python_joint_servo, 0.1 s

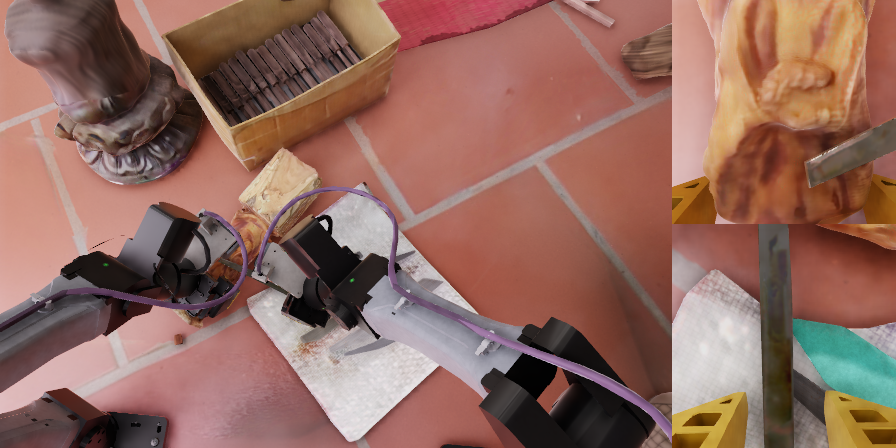R joints 50 103 60 -21 -10 -19, 233 30 33, 14 44 -89, 95 -30 0, 35. L joints -25 78 35 -23 4 9, 250 172 30, 34 -23 -91, -57 -82 0, 67. Camera 49 -37 793, 37 2 -93, 9 -100 1
right.servo_j([0.881, 1.806, 1.049, -0.365, -0.174, -0.340])
right.gripper.move(0.035)
left.servo_j([-0.435, 1.357, 0.607, -0.403, 0.073, 0.159])
left.gripper.move(0.067)

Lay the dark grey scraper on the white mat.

right.servo_j([0.886, 1.810, 1.037, -0.330, -0.190, -0.345])
right.gripper.move(0.036)
left.gripper.move(0.027)
